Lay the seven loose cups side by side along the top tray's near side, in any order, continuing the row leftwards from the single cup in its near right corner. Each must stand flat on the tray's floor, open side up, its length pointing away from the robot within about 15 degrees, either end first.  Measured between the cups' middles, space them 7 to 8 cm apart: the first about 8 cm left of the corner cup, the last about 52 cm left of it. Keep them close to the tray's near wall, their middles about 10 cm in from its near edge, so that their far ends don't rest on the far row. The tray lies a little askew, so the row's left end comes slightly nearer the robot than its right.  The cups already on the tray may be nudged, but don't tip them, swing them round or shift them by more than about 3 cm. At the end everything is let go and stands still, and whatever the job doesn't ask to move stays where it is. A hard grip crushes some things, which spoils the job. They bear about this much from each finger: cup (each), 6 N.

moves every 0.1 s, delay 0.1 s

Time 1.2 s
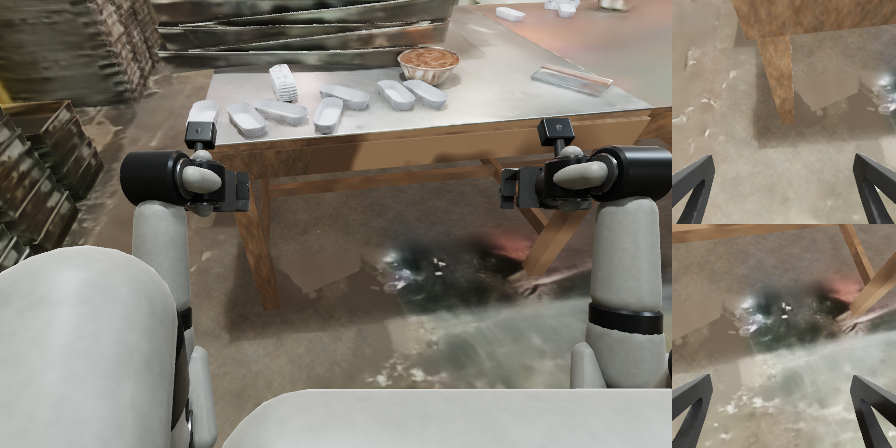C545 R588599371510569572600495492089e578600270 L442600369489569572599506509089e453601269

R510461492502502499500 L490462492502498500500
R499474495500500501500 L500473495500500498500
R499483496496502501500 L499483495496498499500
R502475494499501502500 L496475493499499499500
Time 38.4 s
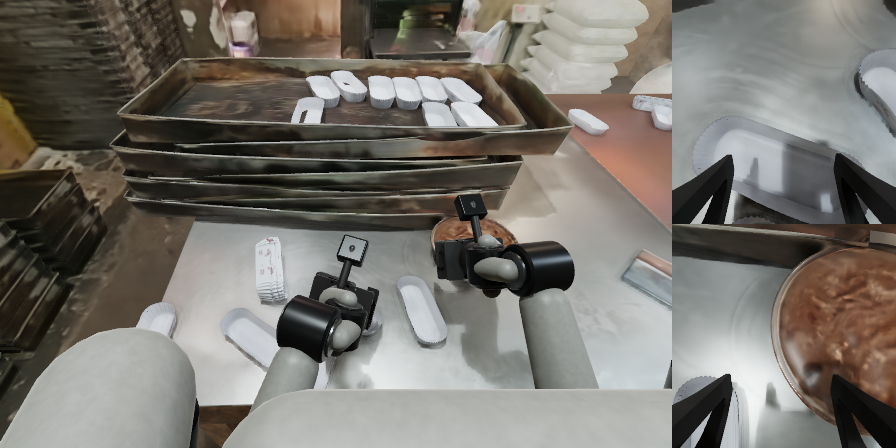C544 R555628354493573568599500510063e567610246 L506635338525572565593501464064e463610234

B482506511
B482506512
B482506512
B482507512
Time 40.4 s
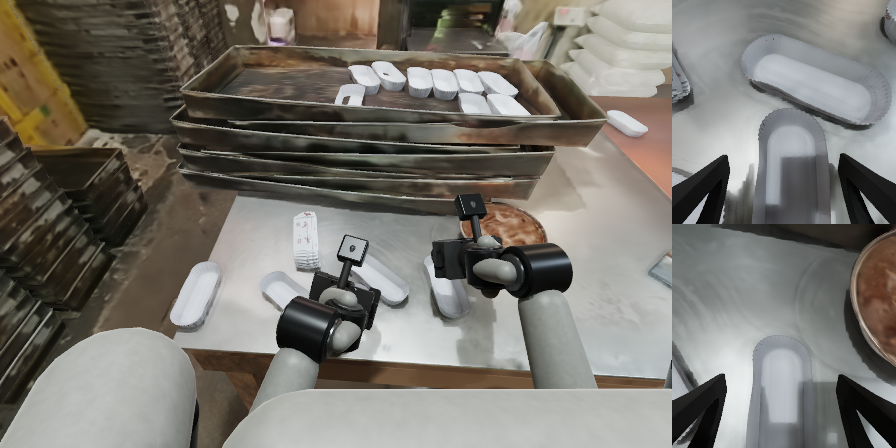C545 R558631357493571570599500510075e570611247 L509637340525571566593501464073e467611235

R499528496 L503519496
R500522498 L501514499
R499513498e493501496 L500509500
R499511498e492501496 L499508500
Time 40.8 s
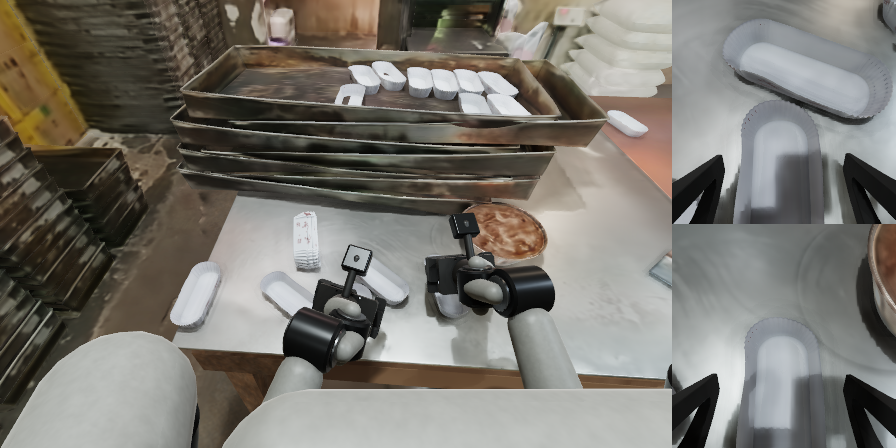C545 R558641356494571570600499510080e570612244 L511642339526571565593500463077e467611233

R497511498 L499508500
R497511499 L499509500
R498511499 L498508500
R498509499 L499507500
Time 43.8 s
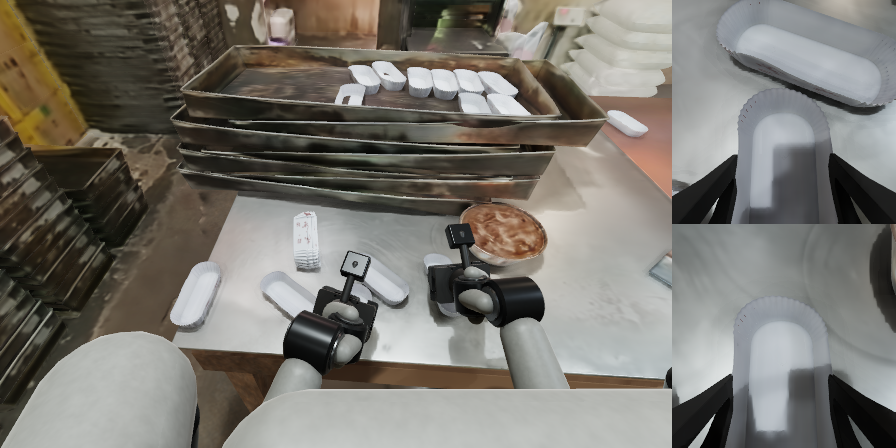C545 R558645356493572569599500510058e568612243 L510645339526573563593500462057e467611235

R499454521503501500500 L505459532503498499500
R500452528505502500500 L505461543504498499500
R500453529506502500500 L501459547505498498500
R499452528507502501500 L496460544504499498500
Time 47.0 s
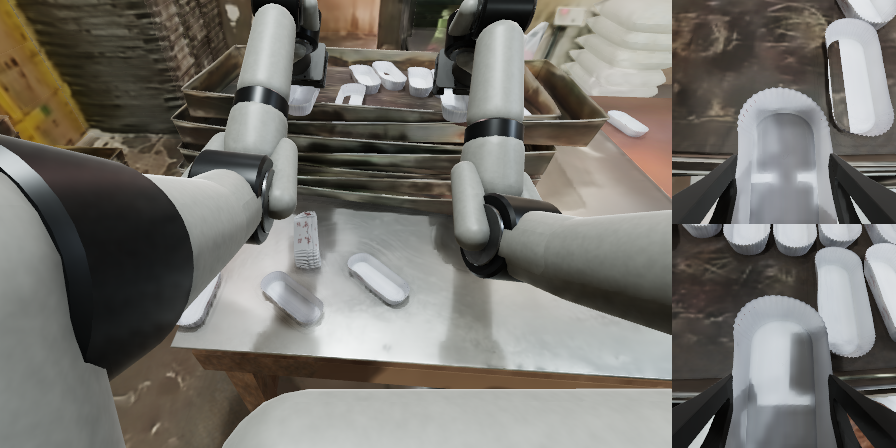C545 R561572413511571570599499485058e547565309 L486572424510571570599501485057e477553313

R499498500 L501495505
R499498499 L499497502
hold
hold
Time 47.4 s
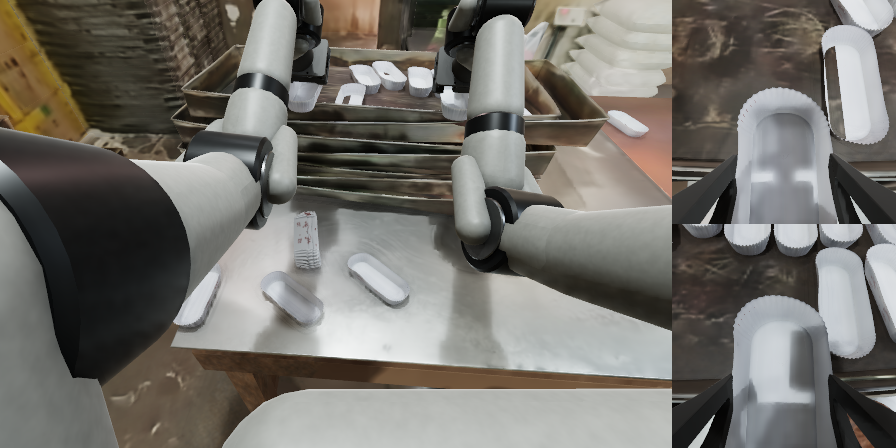C545 R560572414511571569599499485058e547564310 L487571425510571570599501485057e478550314

hold
hold
hold
hold
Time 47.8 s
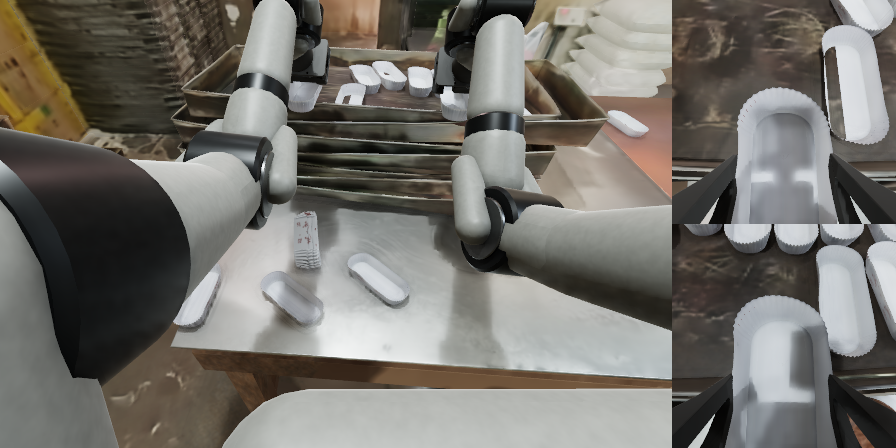C545 R560572413511572569599500485058e547564310 L487571425510571570599501485057e478550314

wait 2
B504500500
B509499500
B514498500
B518498500
B519498500
B520498500
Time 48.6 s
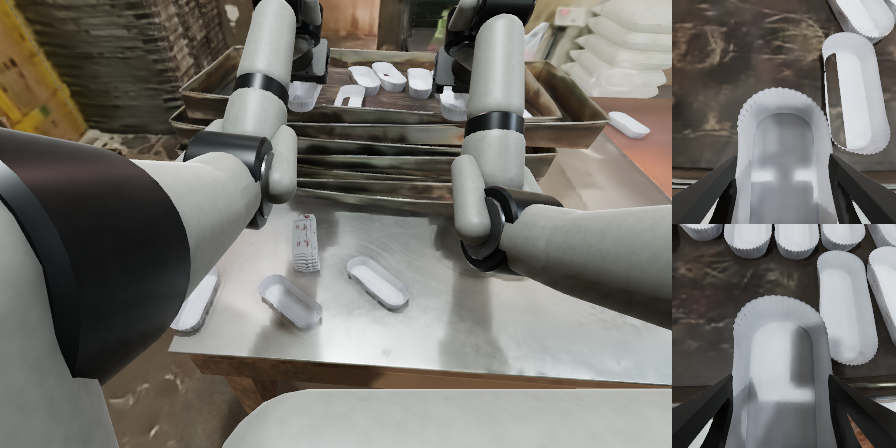C546 R559566413511572569599500485058e545558309 L485565425510571570599501485057e476544313

B519498500
B519498500
B519498500
B519498500
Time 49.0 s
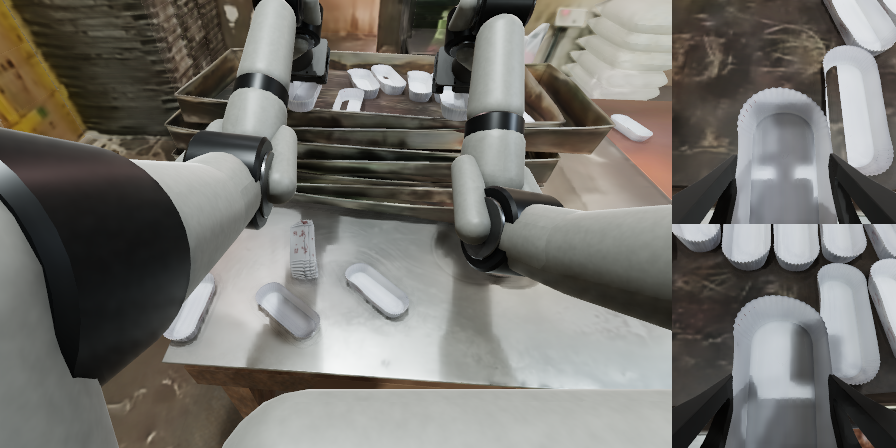C546 R558573415510572569599500486058e545565312 L485572427510571570599501486057e475551315

B520498500
B520497500
B520497500
B520498500
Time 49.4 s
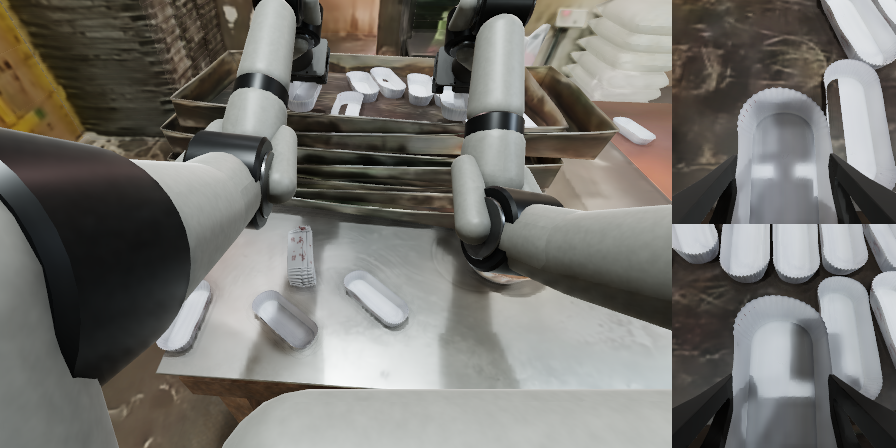C545 R557571413510572569599500486058e544562310 L483569424509571570599501486057e475548312

B519498500
B519498500
B519498500
B519498500
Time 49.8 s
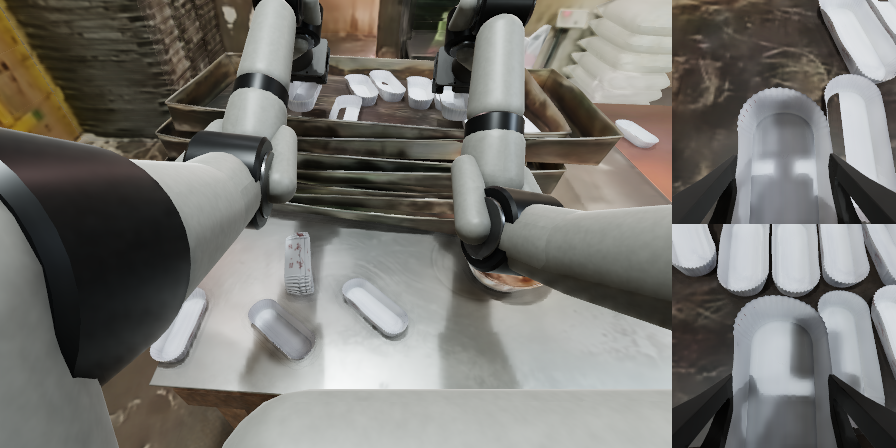C545 R556571412510572569599500485058e542563309 L483570424510571570599501485057e473549312

B520498500
B520498500
B520498499
B520498499
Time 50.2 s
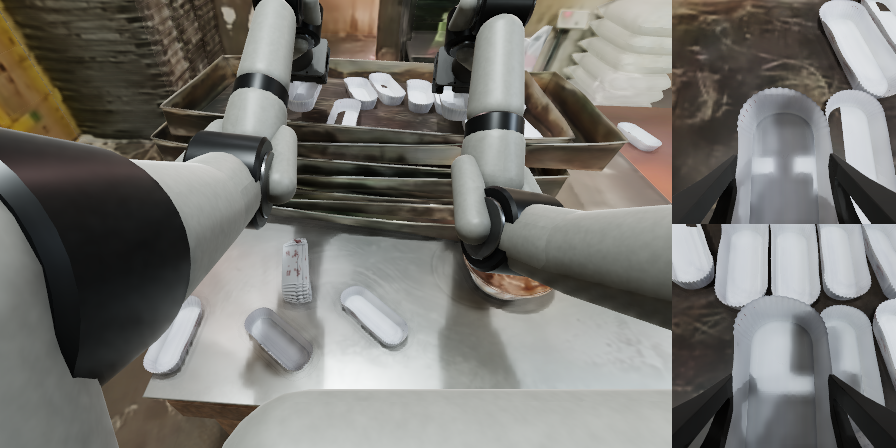C545 R556572412511572569599500485058e542564308 L483571424510571570599501485057e473550312

B519498500
B514498500
B509499500
B505500500
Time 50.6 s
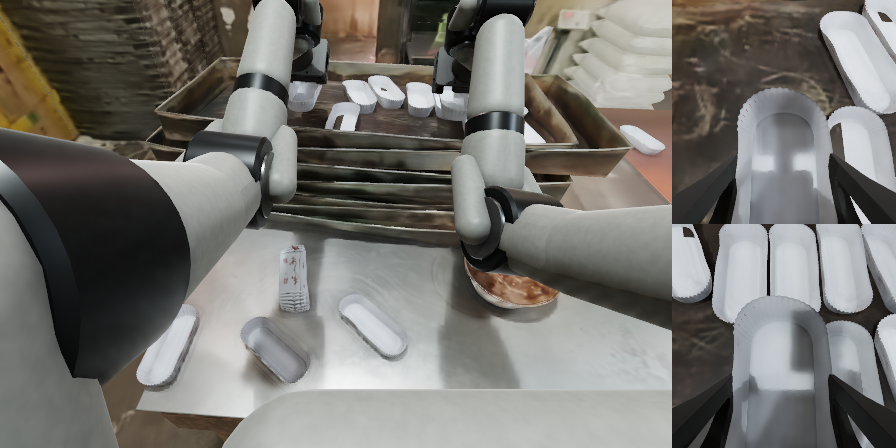C545 R561570410511572569599500485058e546562306 L488569422510571570599501485057e477548310

hold
hold
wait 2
R500513502 L501512502499500500500
R499526504 L501524504
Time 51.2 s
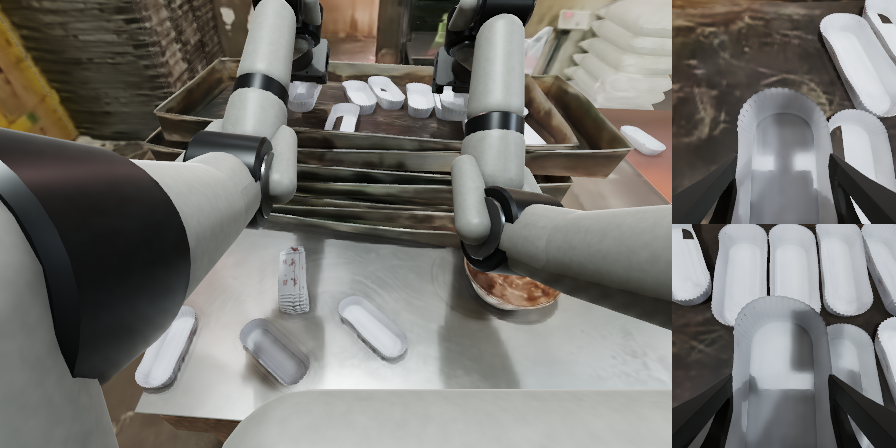C545 R561570409511572569599500485058e546562306 L487570422510571570599501485057e477548310

R499523502 L501519502
R500524500 L502518501
R500520501 L502518501
R499520502 L503518501
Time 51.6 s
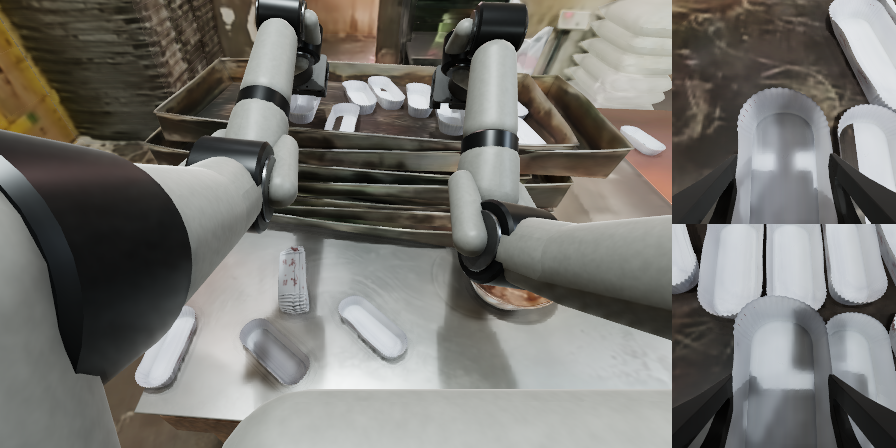C545 R561579410510572568599501484058e546566304 L487577423510571570599501485057e477549310

R499516500 L502514499
R500512500 L502510499
R499510501e495502498 L501508500
R499510501e494502498 L502510500
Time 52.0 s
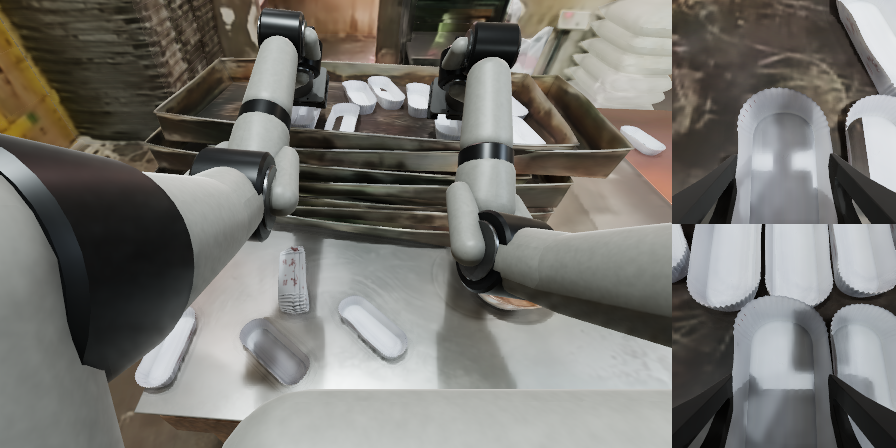C545 R561584410511572568599500484058e546568303 L487583423510572569599500485057e477552309

R497511500 L502509500
R499510500 L502507500
R500509500 L502507499
R500512500 L503508499
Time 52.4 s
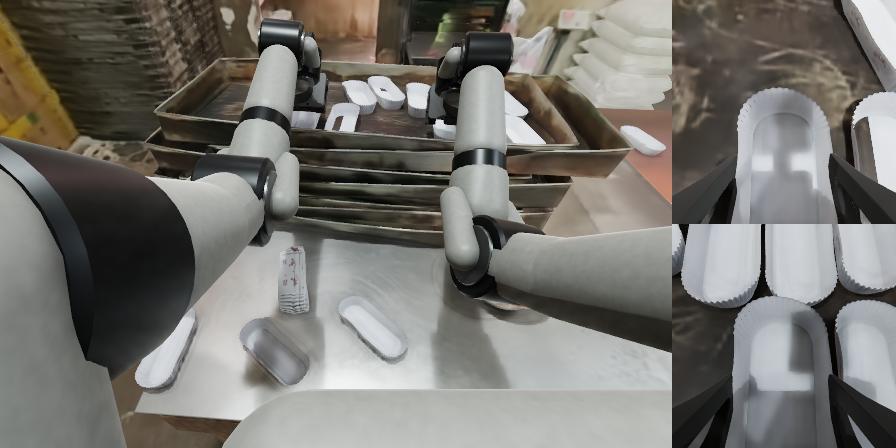C545 R561586411511572569599500484058e544570302 L487585423510571569599500486057e477553309

R500512499 L502508499
R500509498 L502503500
R499507498 L503500500
R499505499 L503500500
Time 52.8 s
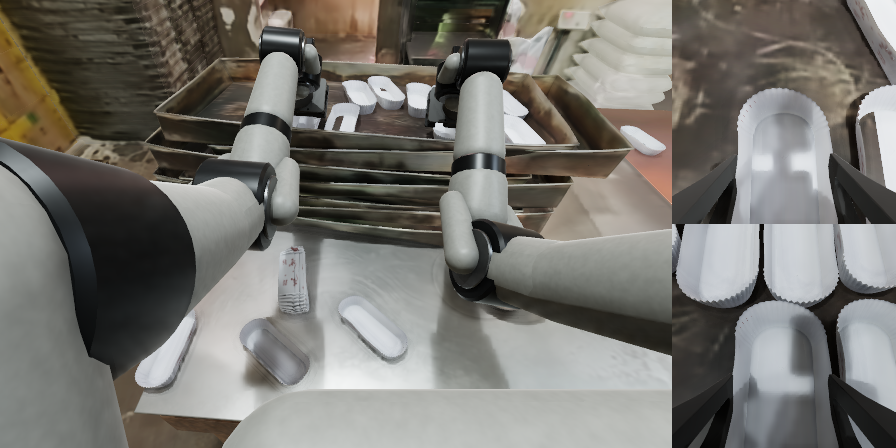C545 R561588411511571570599500484058e544570302 L487587423510571569599500486057e477555309

R499505499 L503500500
R500505499
R500505499
R500504499
R500503499
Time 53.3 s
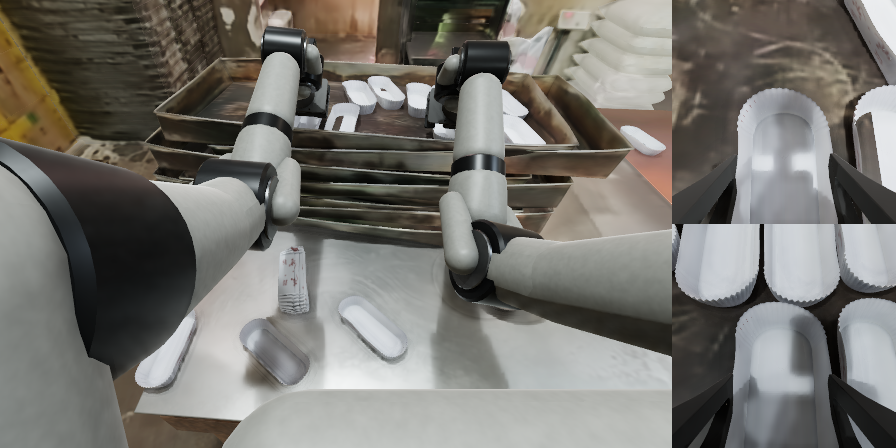C545 R561588411511571570599500484058e544571302 L487587423510571569599500485057e478554309

R500502499
R500502499
R500502499
R500502499
R500502499
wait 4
R500501499499500500506 L500499500499500500506
R500501499499500500506 L500499500499500500506
hold
R501491503 L500496501
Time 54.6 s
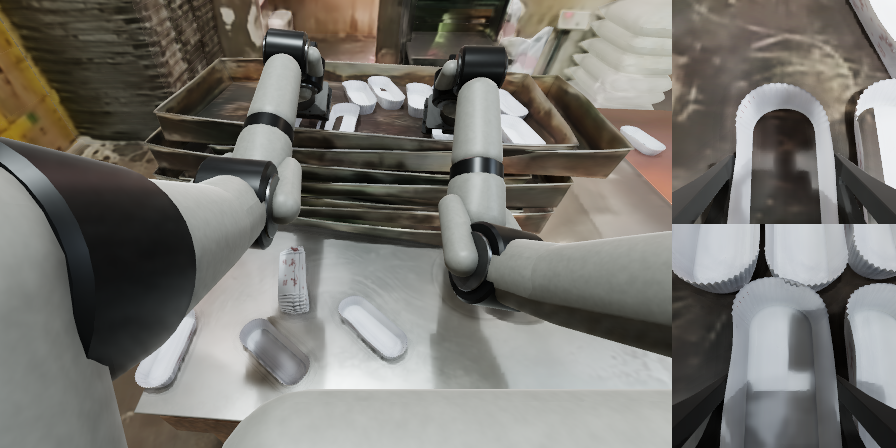C545 R560592410510573567599500485063e544571302 L487589423510572568599501485062e478554309

R501491503
R500492503
R500487502 L500491501
R500482502 L500485501
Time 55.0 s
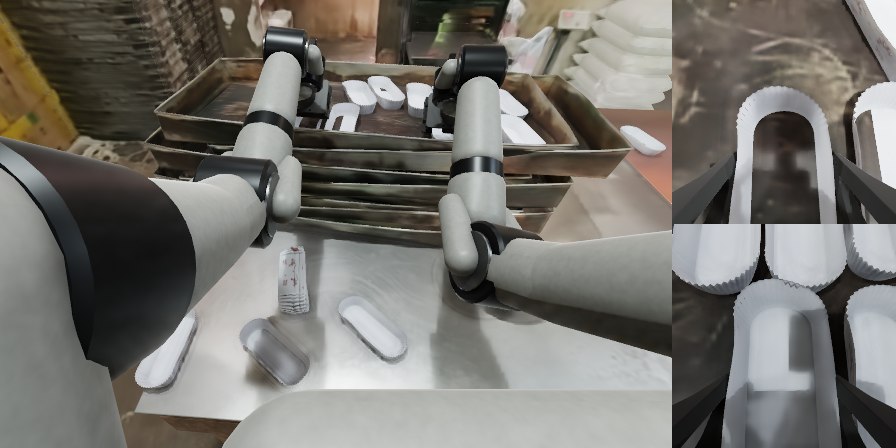C545 R560590410511573568599500485063e544570302 L487588423510572569599501485062e478553309

R499471502 L498474500
R499465502501499501500 L496470498
R492471499504495501500 L489480486502500499500
R485479496507491501500 L482487475504501498500
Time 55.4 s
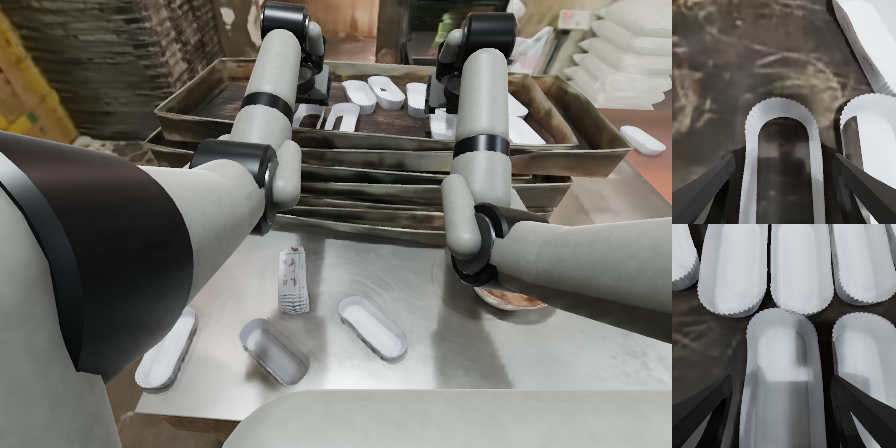C545 R559579411510571570599500486063e545567304 L487578422510572569599501485062e477552309

R484489492507490500500 L476507467502501499500
R493501493503494500500 L480519477
R493503491503494500500 L484517478500500501500
R485500488504490501500 L487507474503501500500
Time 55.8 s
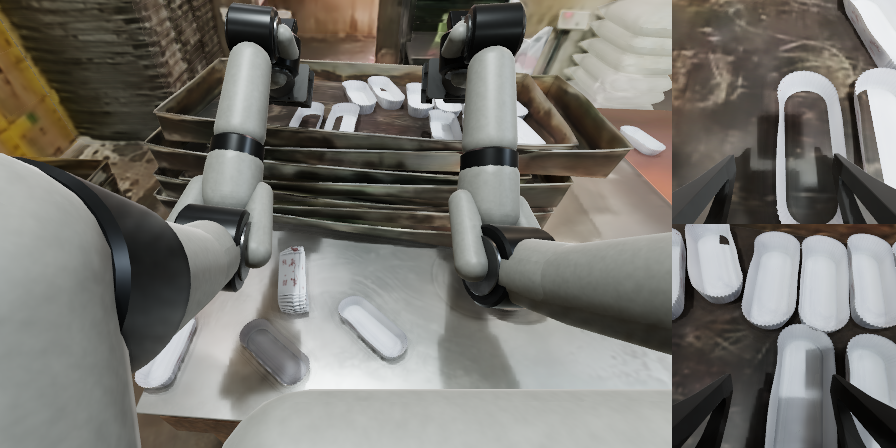C545 R554572409502564577600501497063e548572301 L479576413511568572599500485062e469567304

R481499484505488501500 L483510468
R492503489502493500500 L484516478
R490504487501493500500 L487515479500501500500
R483501481502489500500 L486510474502501499500
